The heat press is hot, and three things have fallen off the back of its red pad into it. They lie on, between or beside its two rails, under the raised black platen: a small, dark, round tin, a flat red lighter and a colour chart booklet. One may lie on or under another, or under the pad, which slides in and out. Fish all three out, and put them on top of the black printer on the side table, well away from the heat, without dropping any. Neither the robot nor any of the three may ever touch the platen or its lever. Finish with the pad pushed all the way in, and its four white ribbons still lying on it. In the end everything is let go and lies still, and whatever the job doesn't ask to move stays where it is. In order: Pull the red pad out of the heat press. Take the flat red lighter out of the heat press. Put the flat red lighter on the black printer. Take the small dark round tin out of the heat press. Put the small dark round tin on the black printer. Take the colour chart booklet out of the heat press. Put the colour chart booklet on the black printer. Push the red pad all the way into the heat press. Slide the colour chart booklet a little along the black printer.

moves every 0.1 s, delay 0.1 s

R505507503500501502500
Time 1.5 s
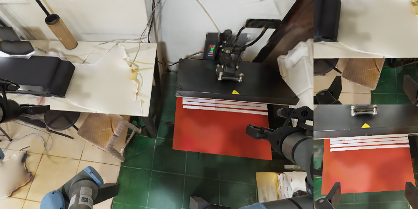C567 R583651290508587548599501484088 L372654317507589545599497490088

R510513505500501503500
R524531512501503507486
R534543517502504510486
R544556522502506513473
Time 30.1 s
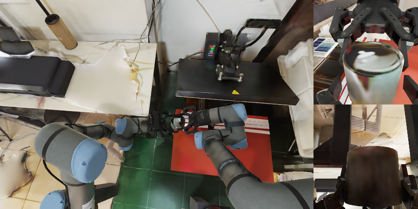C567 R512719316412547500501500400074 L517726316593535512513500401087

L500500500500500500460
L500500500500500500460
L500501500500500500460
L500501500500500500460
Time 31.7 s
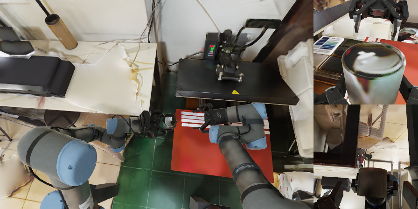C567 R534717318413549505499509400083 L503720317593535515516499401074

R565544513518504493486 L429479533499484501490
R565544512517504493492 L430480534499484501490
R564544512518504493486 L430480534499484501490
R565544512517504493493 L430481535500483502490
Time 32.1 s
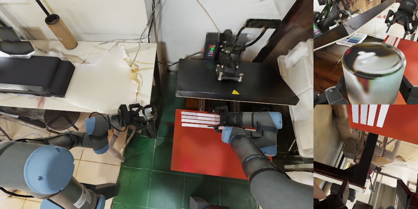C567 R558731323418554521496531405068 L477713329587537532535499406074

R565544513518504493486 L429481535499483501490
R565543513518503493493 L430481535499483502490
R565542515519503493486 L429481534499483501490
R565541517519502493493 L429481534500483502490
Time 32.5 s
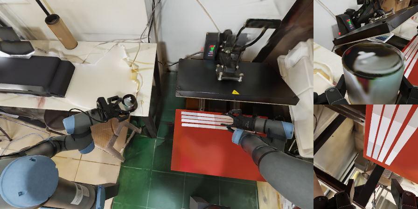C567 R582747328424554538495553415054 L451706342578539549554498416074

R565536524519501492489 L428482533500484501490
R565531529519499491500 L428482533499484501490
R563523538520497490500 L427482532499484501490
R561519542521495490500 L427482530500484501490
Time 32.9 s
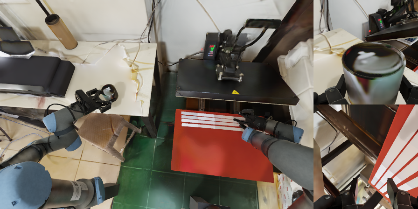C567 R606759337430550551502573432043 L425699354565540564570499429074

R559515547520494490500 L426483529500485501490
R559514547520494490500 L426484528500485500490
R556515546518494491500 L425485527500485500490
R555516544516494492500 L424486525501485500490
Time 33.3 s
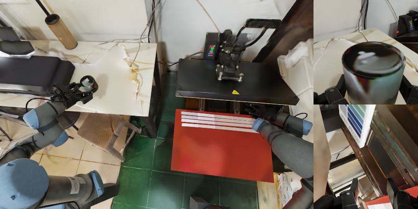C567 R628763355432544559517587454043 L397693364551541576583499444074

R551518541513494494500 L423488523501486501490
R549519539511494496500 L422488522501487501490
R546522536508494498500 L422489521500487500490
R544522534506494499500 L422489520501487499490
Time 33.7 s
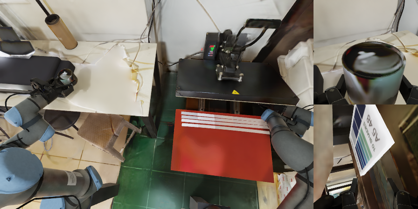C567 R647769371431539561526592471043 L369689373537540584592501460074

R533519525504495500500 L422491517501487499490
R523514517503496500500 L421491516502488500490
R510509506 L421492514502489500490
R504506502 L420493513502489500490
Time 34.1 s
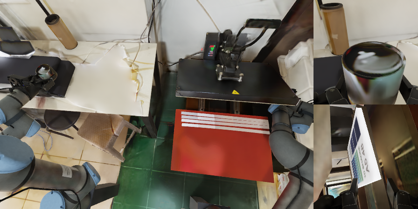C567 R659774380428536559529593478043 L340685379523539589597501475074

R499504498 L420494511502489499490
R499503499 L420494511502489499490
R499503499 L420494511502489499490
R499502499 L420494512502489500490
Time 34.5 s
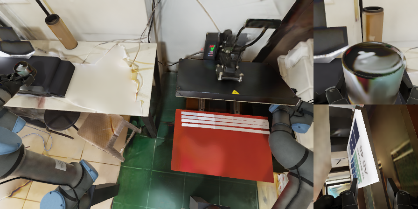C567 R659774380427536559529593479043 L307683384509536593600500490074

R499502499 L421495511502489500490
R499502500 L421495511502490500490
L433503510502491499490
L445510509502493499490
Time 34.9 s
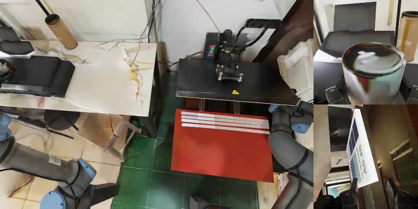C567 R659775380427536559529593478043 L282682388498534594600501502074

L465524507501496500490
L475532506
L487533504
L491526503
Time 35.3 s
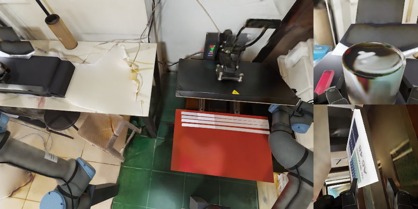C567 R659775380427536559529593478043 L269690390493533594600500507074

L497513501
L498505501
hold
hold
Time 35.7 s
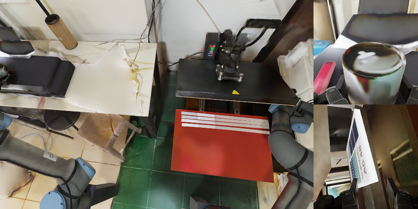C567 R659775380427536559529593478043 L267695391493533594600500507074

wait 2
R496502505 L500500500500500499514
R491504510 L500500500500500499514
R483508517 L500499500500499500514
R479510521 L500499500500499500510
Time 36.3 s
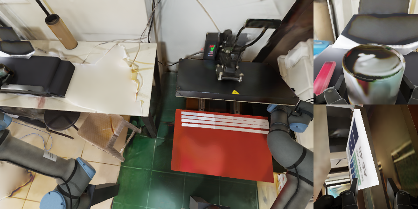C567 R657776382427536559529593478043 L267695391494533594600500507082

R478511521 L501493494
R480510518 L502487489
R483509514 L502475477
R485508512 L502468471
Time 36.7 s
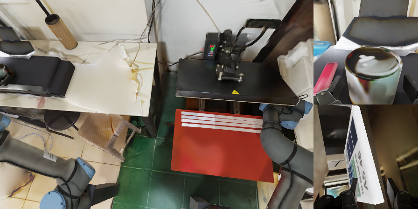C567 R650780390427536559529593478043 L267692388493533594600499507087

R492501506502500502460 L502470472
R497494502503500504460 L501478480
R501493500503500504460 L501490490
R502497499501501502473 L501495496
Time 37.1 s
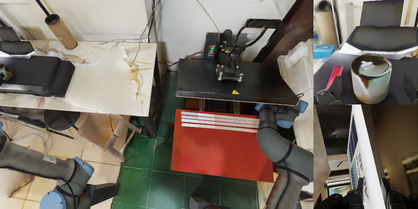C567 R646779392426532559526595481025 L268683380493533594600500508087

R502501499500501500477
R501501499500500500477
R502501499500500500478
hold
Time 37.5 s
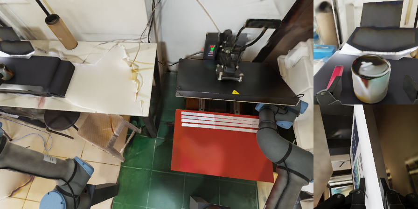C567 R646779392426531560525595482022 L268683379493533594600500508087

R501501499
R501501499
hold
R501495494501500502490 L507496496499502499500
R501488489502501505490 L513491492499504497500
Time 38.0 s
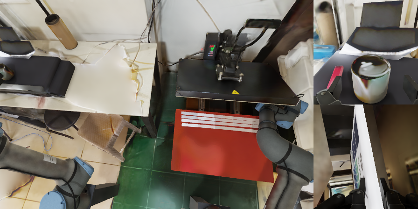C567 R646779392426531560525595482022 L268682379493533594600500507087

R501478480504501506490 L531479481497508492494
R501472476505501507490 L542471474495511489494
R499470461503500503481 L553463468494513487489
R498471451500499500484 L552463469494513487494
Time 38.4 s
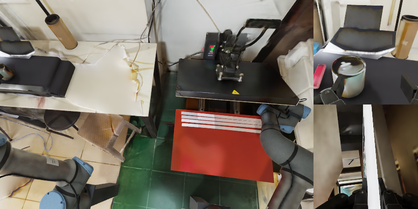C567 R646772382425522562517597485015 L283673371510538592599487495081

R495467438498497495485 L550465470494512487491
R495467434497497494485 L547467472495512488500
R494465429497497494490 L544468473495511489493
R495466430497497494490 L543468473495511490500
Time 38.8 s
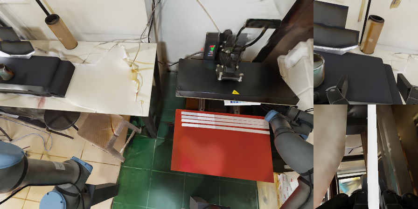C567 R644763361424529559522596482015 L299662361528541587594472483072

R493467431497497494490 L544468473495511489492
R490467431497497494490 L545468473495511489495
R477468436497497496490 L550468471495511487491
R465468441498497497490 L554468468494512487494
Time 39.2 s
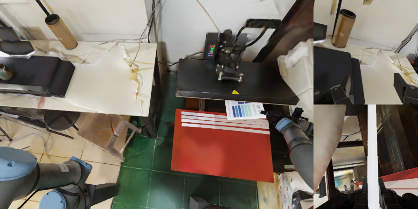C567 R640751332424538553530593478015 L319649350548541578585455471064

R449471454500497498490 L562471465494513485489
R442472462 L566474464493513485493
R434475471502498500490 L570481464492511484489
R432476474 L571486465492510484494
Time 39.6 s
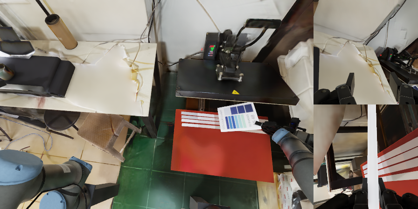C567 R623743318424539551532592478015 L339641339565536566571439464053

R430477476501498501490 L573496466492509484491
R430476475501498501490 L574501467493508484495
R430475475502497502490 L574509468492506484500
R431474477502498502490 L573513470492505485500
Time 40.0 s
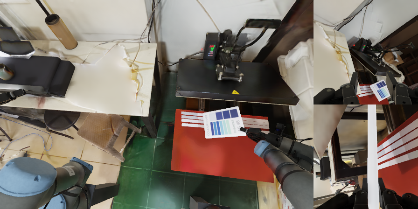C567 R597735308422538550532593479015 L367639326579528555552422465044

R431469481503498503490 L572521472492504486500
R432465483503497504490 L572524473492503486500
R435457489504496505490 L570529475492502486500
R438453492503496506490 L569532476491501487500
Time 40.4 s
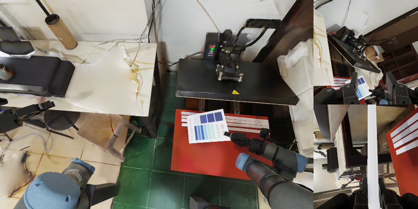C567 R572724300419533548529594483015 L393647316585518549535411471044

R440448497504496507490 L567537477492500488500
R441447498504495507490 L566540478492499488500
R445448499505495507490 L565542480492499488500
R449451498504496507490 L565543480491499489500
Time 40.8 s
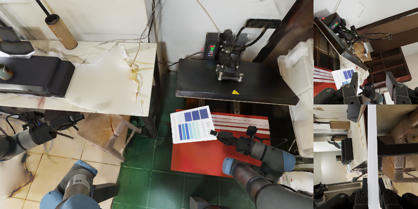C567 R550706299414524545521597488015 L418661307588509547520404480044

R464465499503497505490 L564543481492499489500
R475476500502498503490 L564543480492499489500
R490489500 L562542481492499489500
R495494500 L561542481492499490500
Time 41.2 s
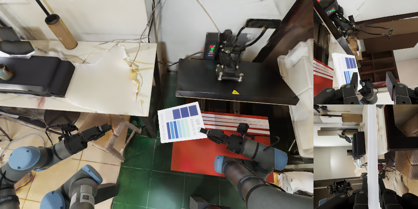C567 R538695299412518543516598492015 L442676300588501548506401491044

R500498500 L561542482492498490500
R500498500 L562540480492498489500
L560542481492499490500
R499498500 L557540482492499490500
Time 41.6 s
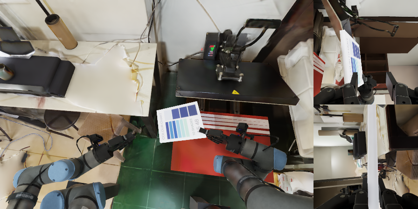C567 R537694299412518543516598492015 L465692293586495550493400501044

L542530487494499493500
L529521491495499495500
L511509497
L505504499
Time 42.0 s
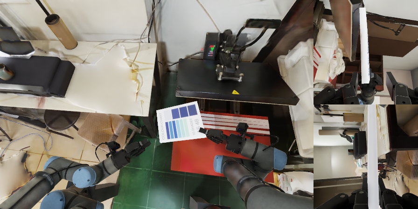C567 R537694299411518543516598492015 L480702288585491551484402508044

hold
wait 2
L505501506500501500500
L511502510500502500500
L522502519500504500500
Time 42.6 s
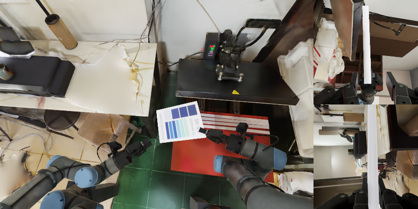C567 R537694299411518543516598493015 L481703290586491551484402508044

L529503524500505499500
L531501524500504499500
L529500519
L524497513
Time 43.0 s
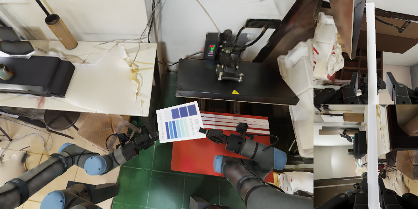C567 R537694299411518543516598493015 L491703297588490546484402509044

L520498511
L511499506500500500460
L505500503500500500460
L500500500500500500460
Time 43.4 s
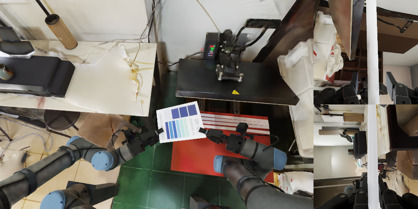C567 R537694299411518543516598493015 L497702301588490546484402509036

L500500500500500500472
L500500500500500500485
L500500500500500500485
R500500500500500500524 L500500500500500500485
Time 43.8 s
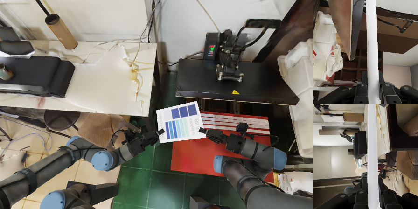C567 R537694299411518543516598493015 L497702301588490546484402509015

R500500500500500500524
R500500500500500500524
R500500500500500500515
R509498496
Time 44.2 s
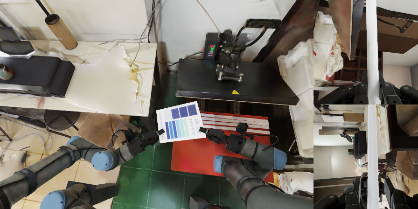C567 R537694299411518543516598493038 L497702301588490546484402509015

R517497492
R530496485 L493496496
R537497481 L486492493
R537506478502500496500 L464483492500499501490
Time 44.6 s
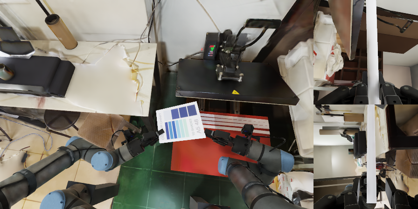C567 R544693295411518543516598492039 L496702300588490546484402509015

R532516479503500492500 L448478495
R530533475505500487494 L432479512500497502490
R533542473506500484494 L431485528500496502490
R537554467508500481489 L429489540500494503490
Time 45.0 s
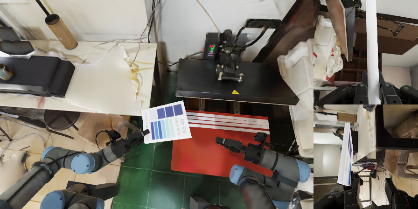C567 R557700287414526544527596497036 L476695301587491548485401509015

R540558465509500479494 L429490540500494503490
R543562462509500478490 L429490541500494504490
R543562463509500477494 L429489542500494504490
R543562463509500478490 L429489541500493503490
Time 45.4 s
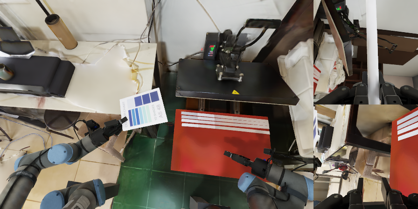C567 R571721274423543548552585507025 L450691316584495555489401508015

R543562463509500478494 L428490539500492503490
R543562462508500478489 L426491537500490503490
R542562462508500477494 L425491535500489503490
R542561462508500478489 L426493531500487503490
